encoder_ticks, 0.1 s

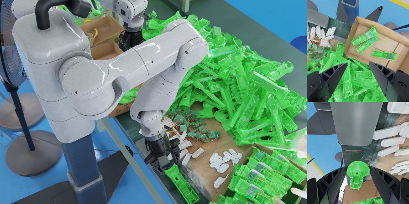R joints 10 -87 -78 -120 105 36 -32, 233 -253 51, 14 -42 -90, 99 6 13, 53. L joints -15 -36 27 -117 2 -10 -73, 339 181 221, 0 0 -100, -33 95 1, 68. Camera -205 -829 1141, 37 59 -71, 85 -53 0
2161,1053,1164,681,3240,2455,1687,53,1875,1644,2354,713,2074,1934,1222,68

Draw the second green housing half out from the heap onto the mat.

2149,1051,1162,692,3238,2454,1685,13,1875,1644,2354,713,2074,1934,1222,70
